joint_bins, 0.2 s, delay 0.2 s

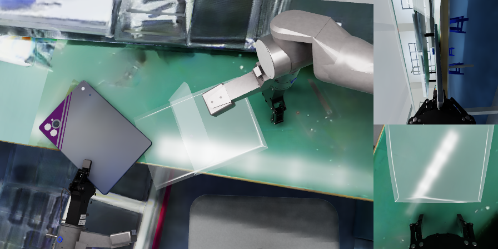R joints 80 18 -108 -81 18 35 58, 395 -11 14, -4 10 -99, 92 38 0, 70. L joints 49 27 -8 -81 71 -14 54, 251 392 7, 99 -13 -1, -1 1 -100, 7. Camera 147 3 850, 23 19 -96, 5 -98 -18

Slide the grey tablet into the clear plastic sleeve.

128 128 128 128 128 128 128 255 129 108 129 116 127 151 118 0
